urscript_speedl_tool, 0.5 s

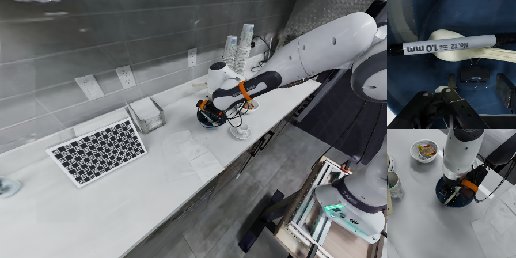R 143 574 622, 11 99 14, -79 0 61, 51. Camera 601, 1 74 67, 100 -1 0

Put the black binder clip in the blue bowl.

speedl(in_tool([-0.019, 0.000, -0.207, -0.01, 0.00, 0.00]), a=5)
rq_move(110)
